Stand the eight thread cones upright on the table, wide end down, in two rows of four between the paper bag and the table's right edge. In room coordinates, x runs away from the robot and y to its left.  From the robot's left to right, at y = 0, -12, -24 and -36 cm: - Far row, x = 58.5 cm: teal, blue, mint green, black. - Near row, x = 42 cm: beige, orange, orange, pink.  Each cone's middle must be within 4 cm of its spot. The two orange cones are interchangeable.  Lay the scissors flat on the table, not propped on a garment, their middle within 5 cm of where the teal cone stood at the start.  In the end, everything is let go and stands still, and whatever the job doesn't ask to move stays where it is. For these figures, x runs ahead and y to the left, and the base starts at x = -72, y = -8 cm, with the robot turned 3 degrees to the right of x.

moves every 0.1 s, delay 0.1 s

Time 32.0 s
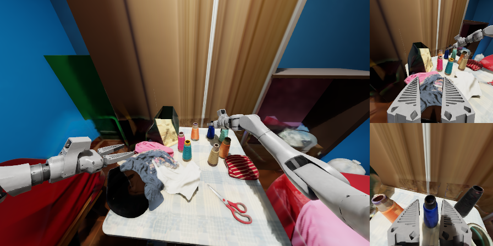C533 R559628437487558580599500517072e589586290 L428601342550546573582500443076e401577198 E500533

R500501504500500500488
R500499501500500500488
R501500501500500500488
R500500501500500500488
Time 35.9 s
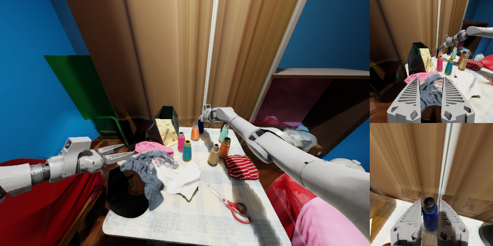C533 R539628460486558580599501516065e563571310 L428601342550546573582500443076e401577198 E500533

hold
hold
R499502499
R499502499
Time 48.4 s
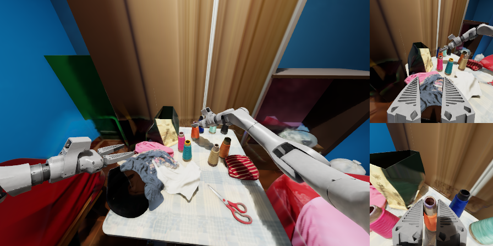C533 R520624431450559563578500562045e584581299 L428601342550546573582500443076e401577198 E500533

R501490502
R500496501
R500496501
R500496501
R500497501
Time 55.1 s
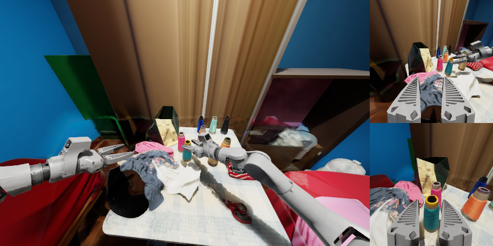C533 R503626376445545570579500562075e595602248 L428601342550546573582500443076e401577198 E500533

R494506508501500500488
R497502503500499500488
R498500500500499500488
R498501500500499500488
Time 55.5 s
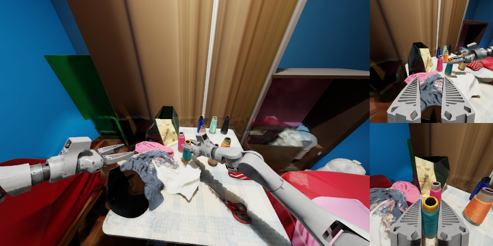C533 R501628380445544571579500562057e593602250 L428601342550546573582500443076e401577198 E500533

R498501499500500500488
R498501499500500500494
R499501499500500500494
R499493499500500500494
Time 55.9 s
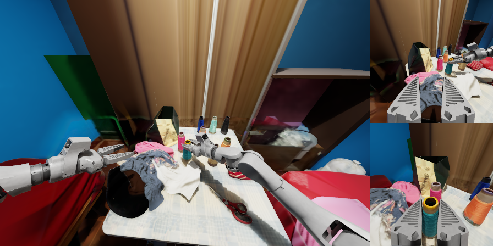C533 R501628380445544571579500562055e593602250 L428601342550546573582500443076e401577198 E500533

R499484499500500500504
R500476501
R502473503
R501482502
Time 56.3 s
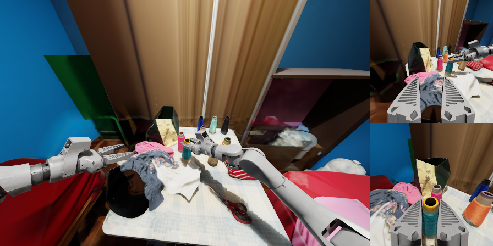C533 R501623379445544571579500562055e593602252 L428601342550546573582500443076e401577198 E500533

R501491502
R501497502
R501497502
R501497502
R501497502
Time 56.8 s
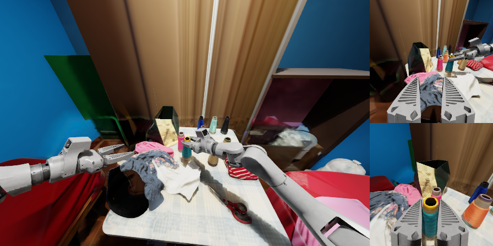C533 R501620379445544571579500562055e592602253 L428601342550546573582500443076e401577198 E500533

R501498501
hold
hold
hold
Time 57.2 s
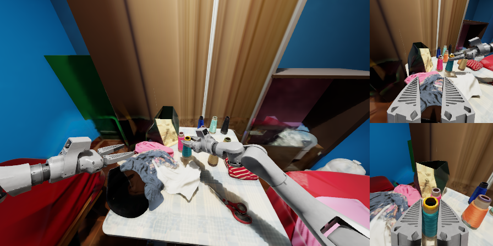C533 R501620379445544571579500562055e592602254 L428601342550546573582500443076e401577198 E500533

hold
R504491502
R508482505
R518469516500503500500
R525461525500505500500
R528466540501506500500
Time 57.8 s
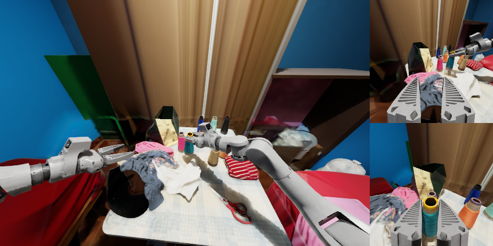C533 R506611383447544572580500559055e592601259 L428601342550546573582500443076e401577198 E500533

R527475550501507500500
R515487558500509500500
R499493561500510500500
R485498562500510500500
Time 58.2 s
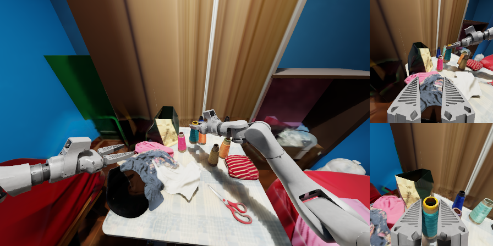C533 R514604403455544578587500550055e586598273 L428601342550546573582500443076e401577198 E500533

R482496566501510500500
R483495568501509501500
R487495569501509501500
R493500569501508500500
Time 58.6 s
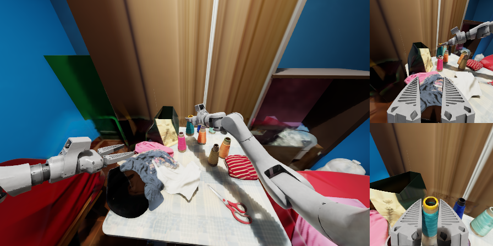C533 R509605428466545583593500538055e570593289 L428601342550546573582500443076e401577198 E500533

R495504569501507500500
R498515560501506500500
R498524551501504500500
R498533533
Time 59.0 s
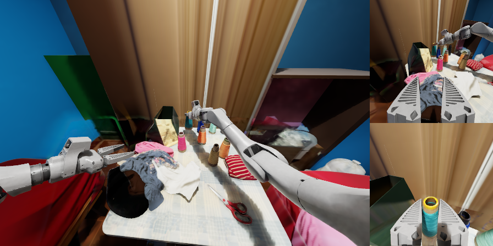C533 R509611453475545586596501528055e557582301 L428601342550546573582500443076e401577198 E500533

R499533520501501499500
R498528509
R497522505
R497514502
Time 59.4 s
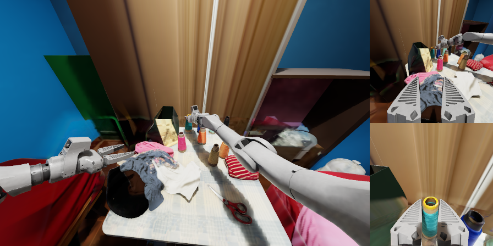C533 R509624461477544587597500526055e550576305 L428601342550546573582500443076e401577198 E500533

R498511501
R498507500
R498506500
R497503500501499499523
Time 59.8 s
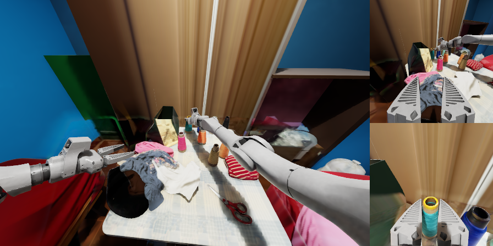C533 R509628461477544587597501526055e548575305 L428601342550546573582500443076e401577198 E500533

R497503499500499499523
R498502499500499499515
R498502499
R499502499
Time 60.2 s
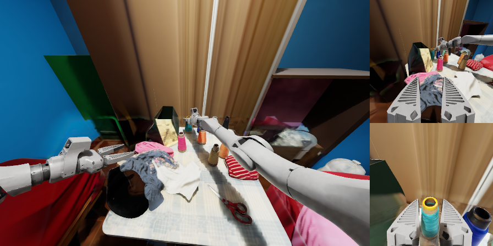C533 R509628461476544587597501526075e547575305 L428601342550546573582500443076e401577198 E500533

R499502499
hold
hold
hold
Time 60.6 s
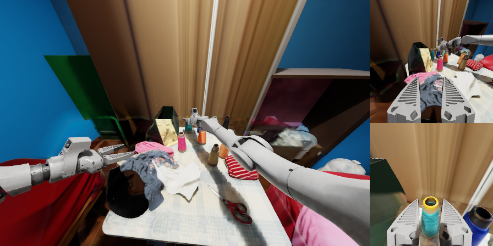C533 R508628461476544587596500527075e548576305 L428601342550546573582500443076e401577198 E500533

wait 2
R501492495
R501485490
R505483475498496500500
R508482464497493500500
R508485452496488499500
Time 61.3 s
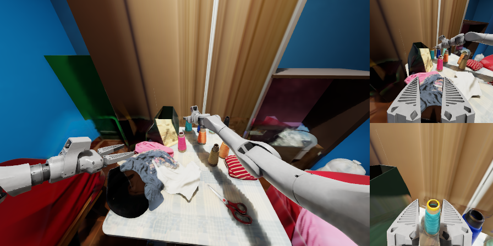C533 R508620455473544586595499531075e556581302 L428601342550546573582500443076e401577198 E500533

R504489444495485499500
R503492441494485498500
R500493440495485497500
R497494439496486497500
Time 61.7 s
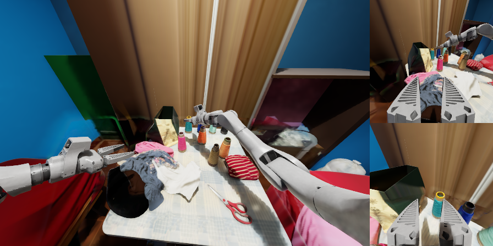C533 R508614434457550575587500550075e573587295 L428601342550546573582500443076e401577198 E500533

R498495438496487498500
R496498436496488498500
R496499436497488497500e526506478
R495502439497488497500
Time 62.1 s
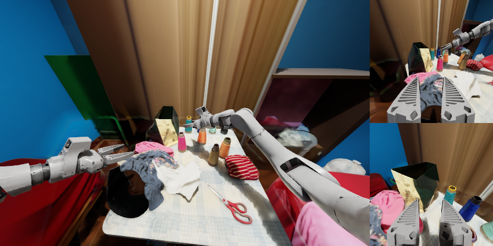C533 R506611410446554564576499565075e586589288 L428601342550546573582500443076e401577198 E500533

R496504443497488497500
R498504458497491498500
R500502471498494499500
R501501485499497500500
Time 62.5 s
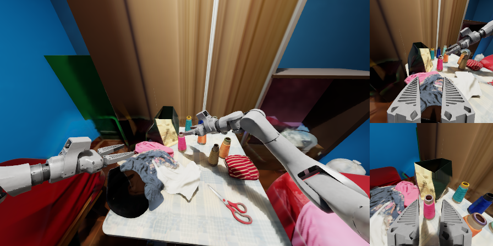C533 R504611391439558554566499575075e594589283 L428601342550546573582500443076e401577198 E500533

R501501493e507496498
R500499498e505497500
hold
hold
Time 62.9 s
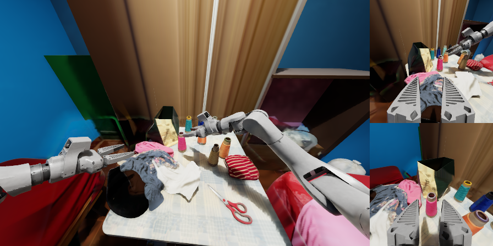C533 R504612388438558553565500576075e597588281 L428601342550546573582500443076e401577198 E500533

hold
hold
R495504503
R491510507
R485520516
